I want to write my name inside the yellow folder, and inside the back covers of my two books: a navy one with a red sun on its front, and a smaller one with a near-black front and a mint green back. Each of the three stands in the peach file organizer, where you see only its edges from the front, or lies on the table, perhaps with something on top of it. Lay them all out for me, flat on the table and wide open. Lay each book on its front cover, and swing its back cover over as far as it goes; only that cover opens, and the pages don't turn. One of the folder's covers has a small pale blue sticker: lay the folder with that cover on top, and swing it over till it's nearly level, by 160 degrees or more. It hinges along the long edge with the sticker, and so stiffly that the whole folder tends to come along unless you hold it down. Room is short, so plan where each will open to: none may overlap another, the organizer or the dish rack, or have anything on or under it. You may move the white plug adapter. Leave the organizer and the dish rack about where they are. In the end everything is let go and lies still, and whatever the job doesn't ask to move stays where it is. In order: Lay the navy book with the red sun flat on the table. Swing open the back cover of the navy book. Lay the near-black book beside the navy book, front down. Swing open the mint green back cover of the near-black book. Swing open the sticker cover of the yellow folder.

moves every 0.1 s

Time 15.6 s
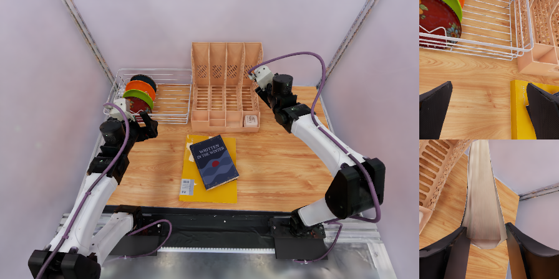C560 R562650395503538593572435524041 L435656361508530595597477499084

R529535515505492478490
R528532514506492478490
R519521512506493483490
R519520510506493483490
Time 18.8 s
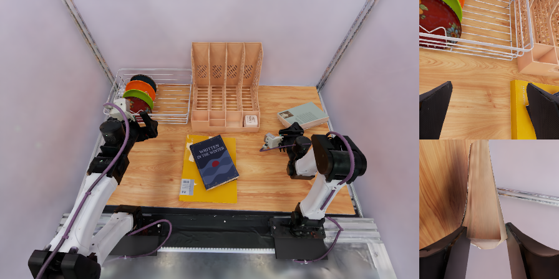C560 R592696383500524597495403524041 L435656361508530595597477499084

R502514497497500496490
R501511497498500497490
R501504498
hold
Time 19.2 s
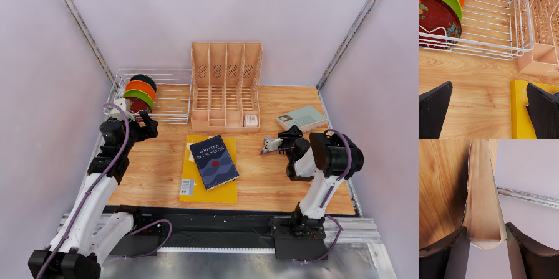C560 R592700382500527596492404527041 L435656361508530595597477499084

R501496501
R501497501
hold
hold
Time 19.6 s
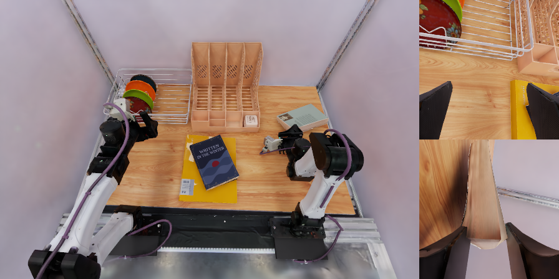C560 R592699382500526597491404526041 L435656361508530595597477499084

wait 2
R501502501
R501504502
R502505503
R502507504
R502508506
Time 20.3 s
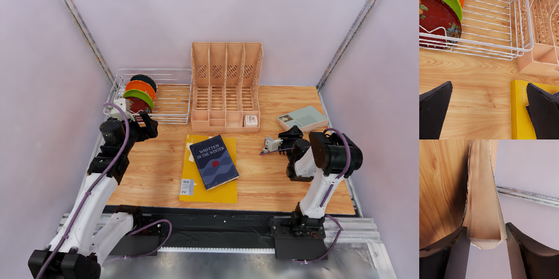C560 R593701382501527596492404527041 L435656361508530595597477499084

R503507508
R502503509
R501502508
R500502506497499502490
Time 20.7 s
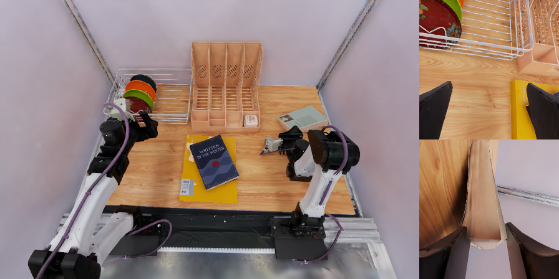C560 R594702383501526597492404526041 L435656361508530595597477499084

R499502506494500503490
R499503506491500504507
R499505505489500505500
R499507504488501506515
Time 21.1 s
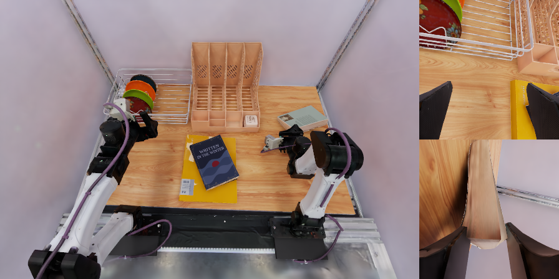C560 R594701384501530595493405530042 L435656361508530595597477499084

R499508503487501507515
R498512500485500507514
R497519496481500507500
R496522490482500507500
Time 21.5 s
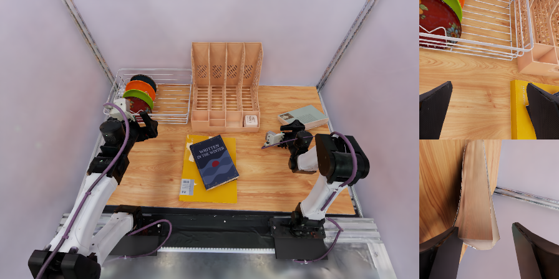C560 R594698386500534594494406534058 L435656361508530595597477499084

R495523486484500506500
R494523483486500506500
R493522481487499506500
R492522478488499506500
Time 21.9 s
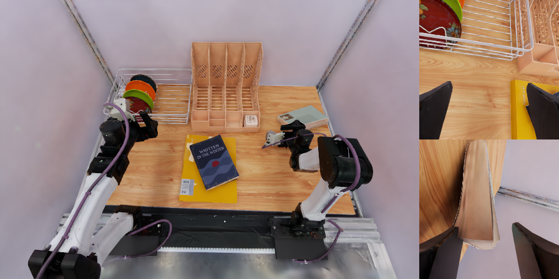C560 R594698385500537593494407537058 L435656361508530595597477499084

R491523476488499506500
R490523476489499506500
R490523477489499506500
R492519474490499506493
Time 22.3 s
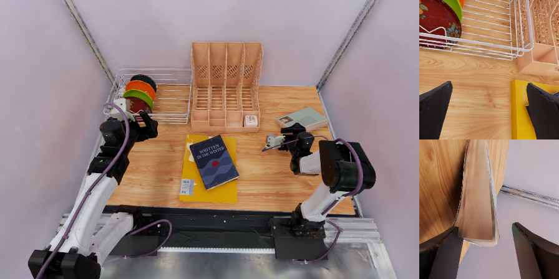C560 R594698381500539592494408539057 L435656361508530595597477499084

R494514472491500506493
R499508471493502505485
R504505473495503505490
R505510481494503505491
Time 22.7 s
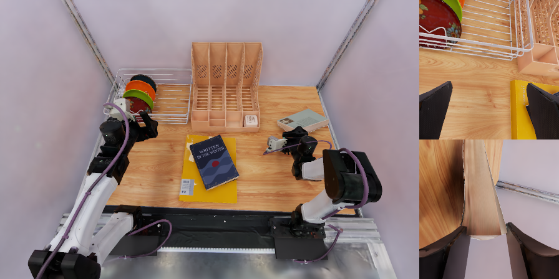C560 R594694376501536593495407536042 L435656361508530595597477499084

R504515488492502505500
R500516494492501505500
R499516498492501505500
R499516501492501505500
R500516502493501505500
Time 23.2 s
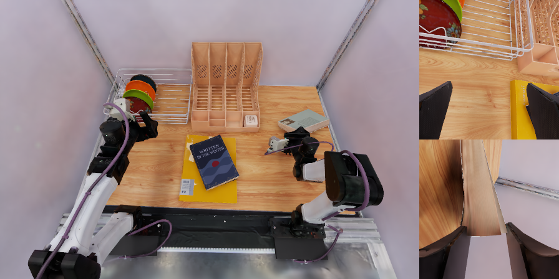C560 R595694375502536593495407536042 L435656361508530595597477499084

R499516502493501505500
R499516500493501505500
R499516499493501505500
R499516499493501505500
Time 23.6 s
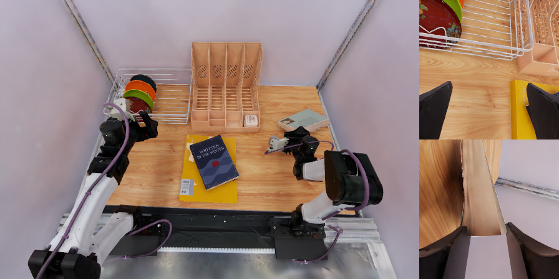C560 R595694376502536593496407536042 L435656361508530595597477499084

R499516499493501505500
R499516498493500504500
R499516497493500504500
R499515495493500503500
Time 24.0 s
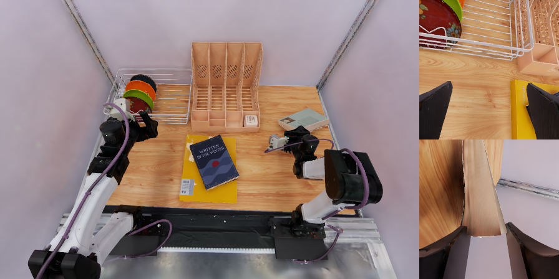C560 R595694377501537593498407537042 L435656361508530595597477499084

R499514495494500502500
R499512495495500502500
R499510495496500501500
R499509496496500501500
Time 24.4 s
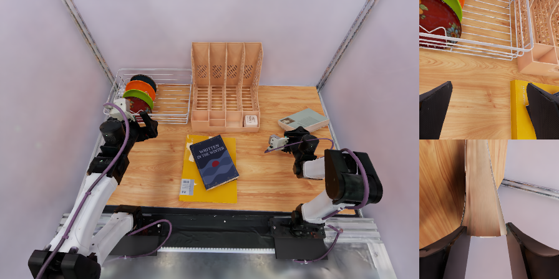C560 R596695376501539592499408539042 L435656361508530595597477499084

R499509496496500501500
R499508496497500501500
R499507497
R499506497
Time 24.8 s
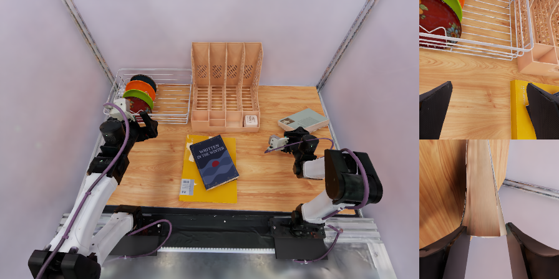C560 R596696376501540592499408540042 L435656361508530595597477499084

R499506497
R499505497
R499505497
R499505498
R499504498
R499504498
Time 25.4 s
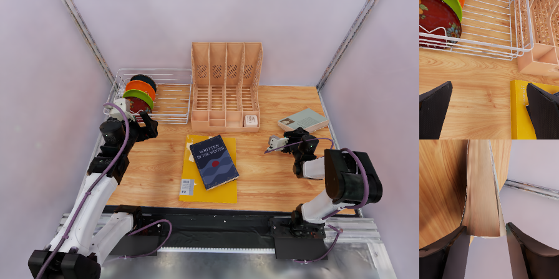C560 R595697376501540591499409540043 L435656361508530595597477499084

R499503498
R499502498499500500507
R499502498
R500503503496500500514
R500504508493500500506
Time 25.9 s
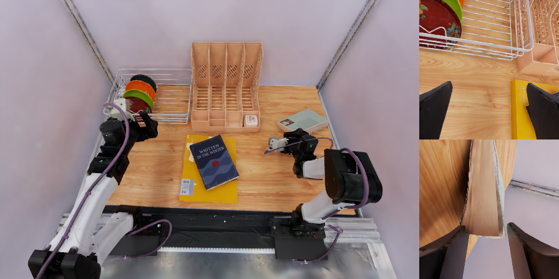C560 R595701374501546589502411546050 L435656361508530595597477499084

R501500515492499499511
R502482529498499497500
R503473535501498496514
R503476534501498495509
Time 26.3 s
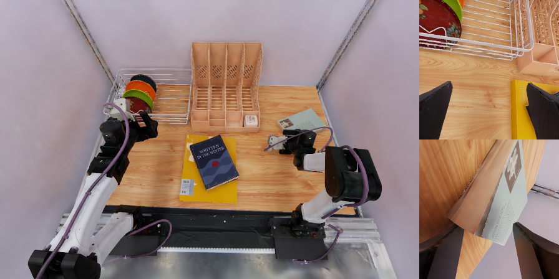C560 R596705377500558581504419558062 L435656361508530595597477499084

R503480529499498495510
R502482527498498495505
R503482524498498495506
R503483523498498494500
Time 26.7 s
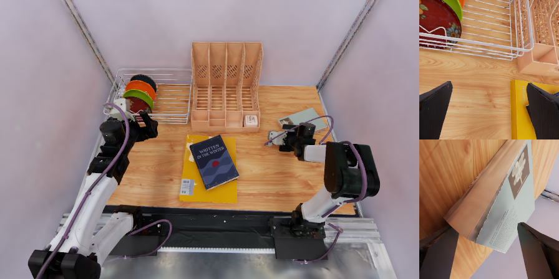C560 R596706380499566575505425566071 L435656361508530595597477499084

R503485522498498494506
R503487521497497494500
R502488519497497494500
R502490515497497494500
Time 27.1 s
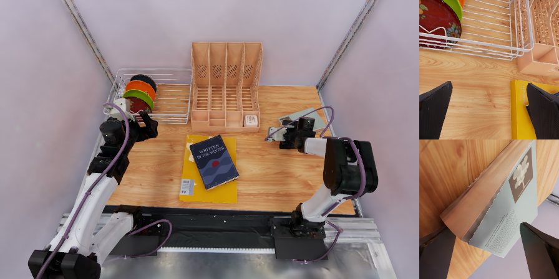C560 R596706382499572569506431572076 L435656361508530595597477499084

R501490511499497494500
R501490509501497494500
R501489505503497494500
R501489502503497494500
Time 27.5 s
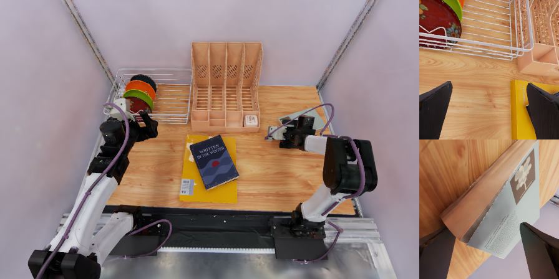C560 R596707383499574567505433574076 L435656361508530595597477499084

R500488499503497494500
R500488496503497494500
R500488493503497494500
R501487493503498495500
R501487494503498495500
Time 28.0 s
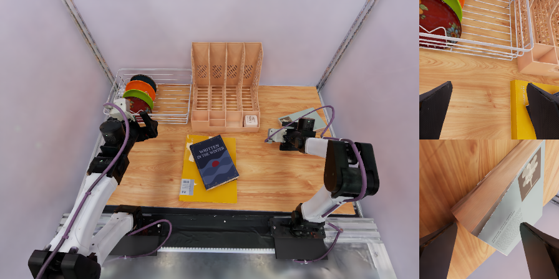C560 R596707379499575566504434575076 L435656361508530595597477499084

R501486495504498495500
R501486498504498495500
R502485498504498495500
R502485499505498495500
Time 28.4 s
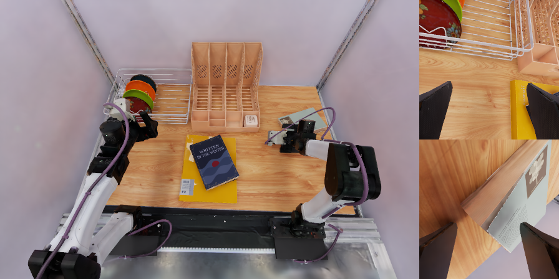C560 R596707377499576566504435575076 L435656361508530595597477499084

R502485500505498495500
R502485502505498495500
R502484505505498495500
R502484506506498495500
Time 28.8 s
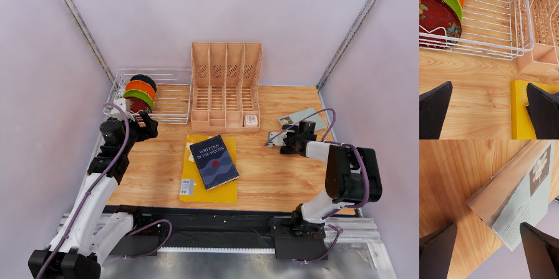C560 R595707375499576565504435576076 L435656361508530595597477499084

R502484506506498495500
R502484507506498495500
R503485508506498496500
R502485509506498496500
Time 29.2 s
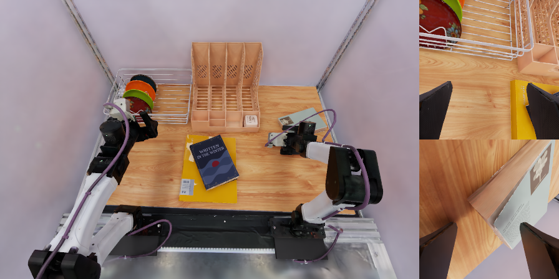C560 R596706374500576565503435576076 L435656361508530595597477499084

R502487509505499497500
R501489509505499498500
R501492508504500499500
R500494506503500499500
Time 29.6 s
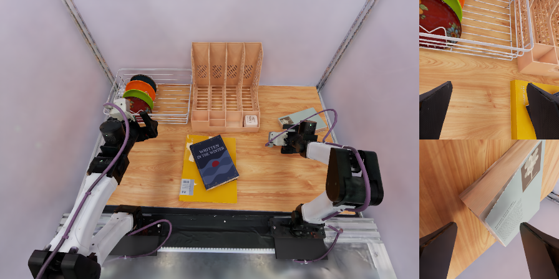C560 R596704376501574568501432574076 L435656361508530595597477499084

R500496505
R499497503
R500498502
R500499502
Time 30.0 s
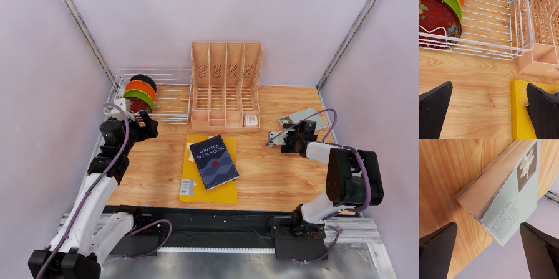C560 R596703376501573569500431573076 L435656361508530595597477499084

hold
hold
hold
R500499502
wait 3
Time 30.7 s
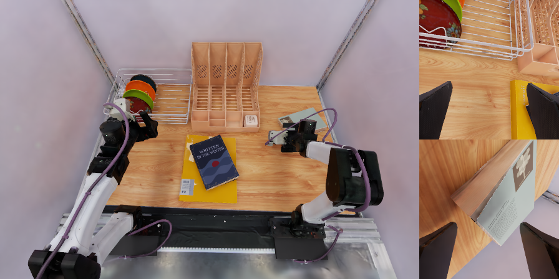C560 R596703377501572569500431572076 L435656361508530595597477499084

R500502499
R500502499
R500502499
R500501498501500501500
R499501497502500500500
R499500496503500500500
R499501493504500500500
R499503491504500501495
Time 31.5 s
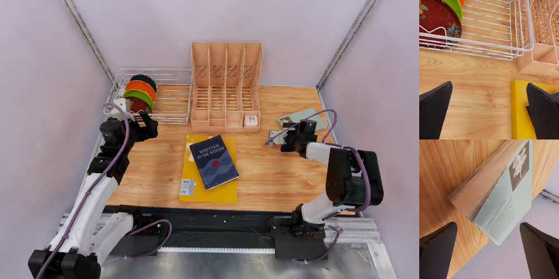C560 R596703377501570571500429570076 L435656361508530595597477499084

R498501491504500501495
R499498493505500500494
R499497493506500500500
R499498492506500501500
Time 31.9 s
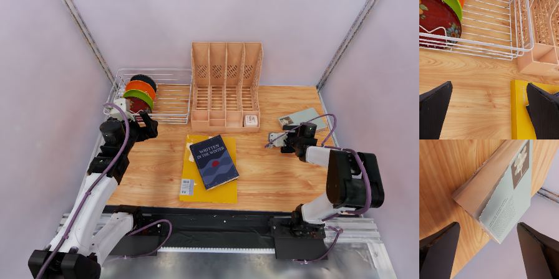C560 R596702376502568574499426568069 L435656361508530595597477499084

R498498492505500501500
R498497493506500501495
R498497494506501501495
R498498492507501501492
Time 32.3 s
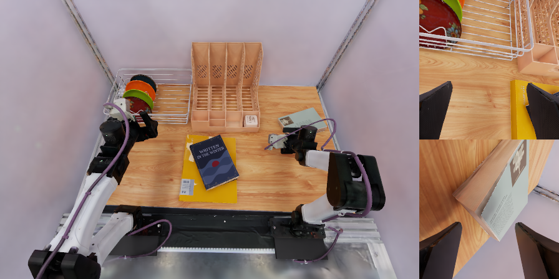C560 R596702375502564577499423564064 L435656361508530595597477499084

R497498491508501501495
R498497490510501501492
R498495490511501501495
R498492492512501501492
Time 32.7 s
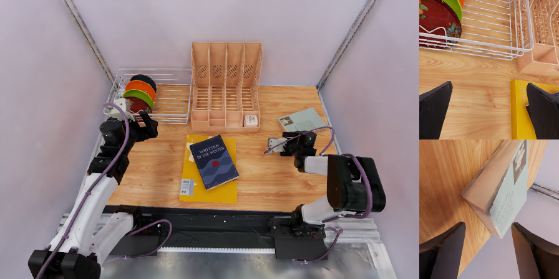C560 R595703372502559581499419559055 L435656361508530595597477499084

R498491493512500501495
R498490494512500501492
R498491493512500501495
R498491492512501501493
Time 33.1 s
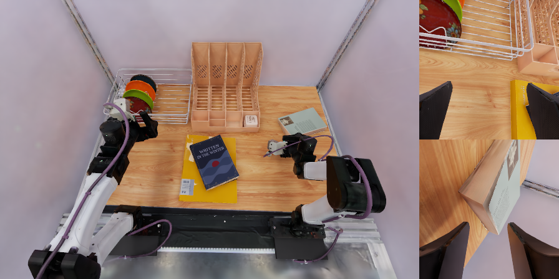C560 R595701370502552586499414552047 L435656361508530595597477499084

R498492492512501501500
R497493496511501501494
R497495499510500502500
R498498502507500502500
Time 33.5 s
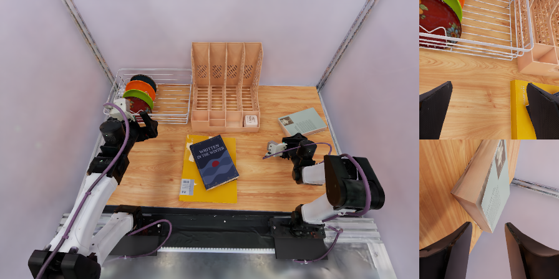C560 R594699370502543590499410543040 L435656361508530595597477499084

R499500503505500502500
R499500502503500501500
R498501503
R498501505
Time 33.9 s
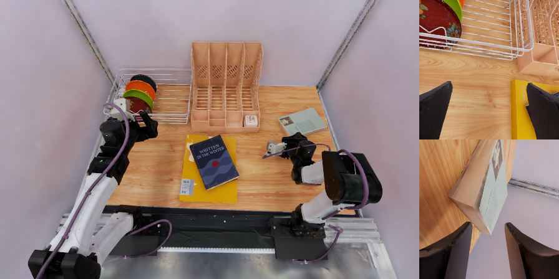C560 R593700371501541591498409541040 L435656361508530595597477499084

R498500505
R499499505
R500498503
R501498501
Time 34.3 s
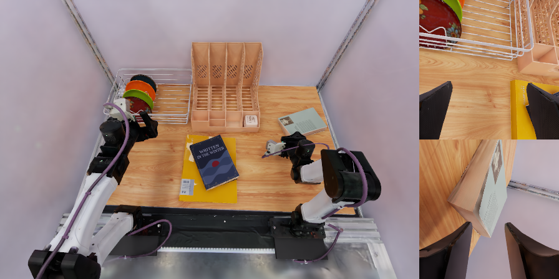C560 R593700372501541591498409541040 L435656361508530595597477499084

hold
hold
R501499503
R501500506
R501501508
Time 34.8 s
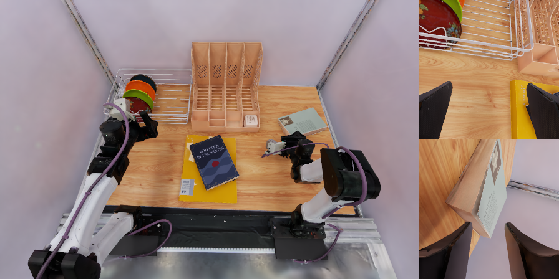C560 R593700373501540591499409540040 L435656361508530595597477499084

R501500509
R501500508
R500500508
R499501508
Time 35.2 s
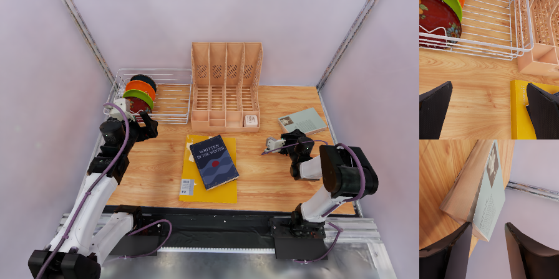C560 R593700376501540592499408540040 L435656361508530595597477499084

R499501508
R499500506
R499501503
hold
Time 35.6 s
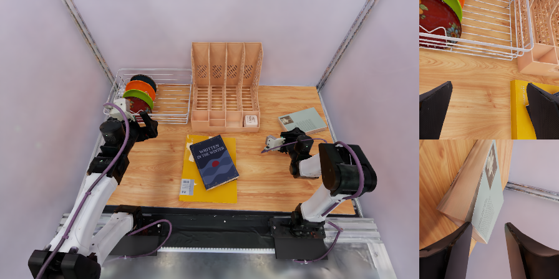C560 R593699378502539592499408539040 L435656361508530595597477499084

R499502500
R499502500
R499502500
R499502500
R499502500
hold
R498499503500499501500
R498497506501498500500
R499491510503499500500
R501487512504499500500
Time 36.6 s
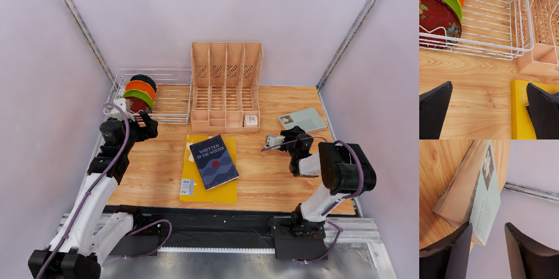C560 R593698380502538592499408538040 L435656361508530595597477499084

R502482515506499500500
R503478517507500500500
R503473525509500499507
R504468531510499499507
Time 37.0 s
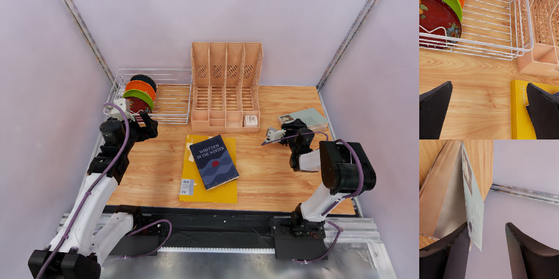C560 R594691387502531595499405531044 L435656361508530595597477499084

R505466537511500499513
R505465538511500499508
R501470538510499499519
R499475538509498499514
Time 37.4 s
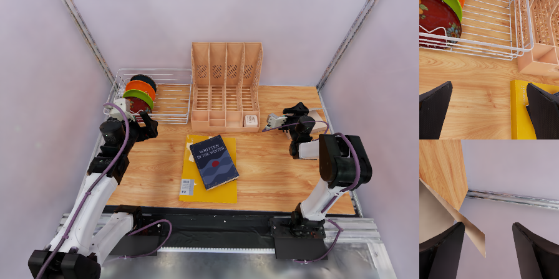C560 R594681400502519598498402519063 L435656361508530595597477499084

R499484528506498499509
R497490528505498499516
R494493527504498499516
R493494529504497499511
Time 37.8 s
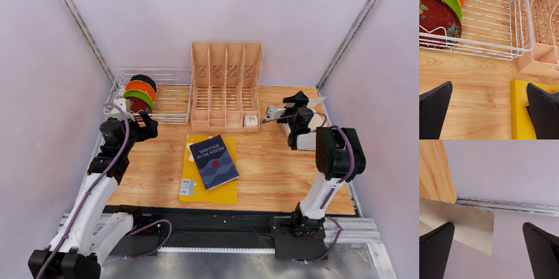C560 R594678410501514599498401514083 L435656361508530595597477499084

R495495520503498499500
R497499514
R497502512501498500500
R496504513
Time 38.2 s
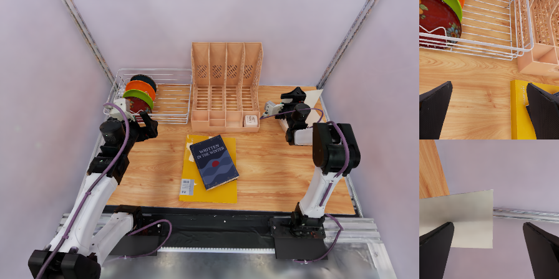C560 R593678415500512599497401512083 L435656361508530595597477499084

R497503510
R497502508
R497501507
R497501508
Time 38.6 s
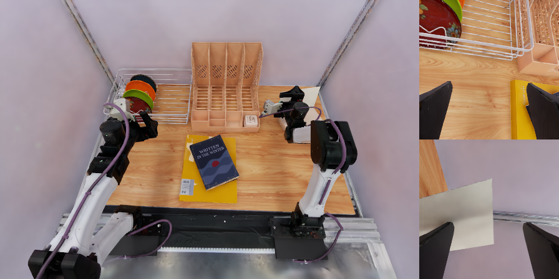C560 R592679418499512599497401512083 L435656361508530595597477499084

R497503508
R497503508
R498502507
R499501504
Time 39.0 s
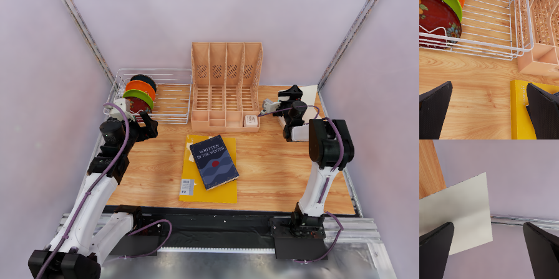C560 R591680421499512599497401512083 L435656361508530595597477499084

hold
hold
hold
hold
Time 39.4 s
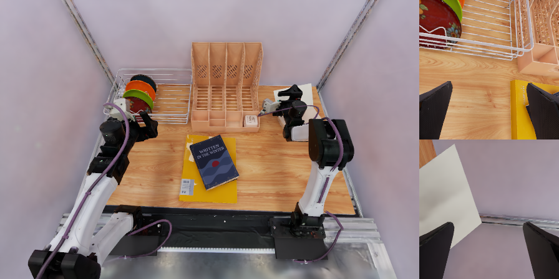C560 R591680421499512599497401512083 L435656361508530595597477499084

hold
hold
hold
hold
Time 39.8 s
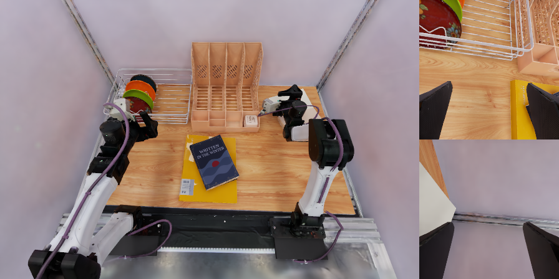C560 R591680421499512599497401512083 L435656361508530595597477499084

hold
R491499495493496500500 L504508497496504495500
R483497489486492501500 L508516495491508489500
R474493482480489502500 L513522492487511484500
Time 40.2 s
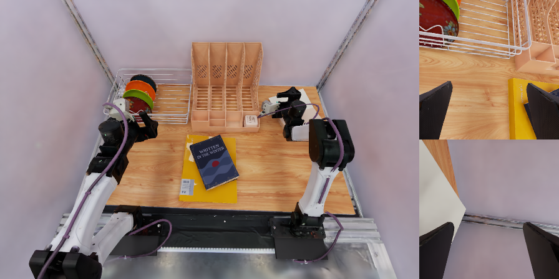C560 R590684420496521598498402521083 L435658361512532594596473497084

R468481476480487502500 L515527490483513482500
R465479471479487503500 L520526488481515480495
R465489467477486504500 L522522487481517480495
R466500463474486505500 L522517487482517479495
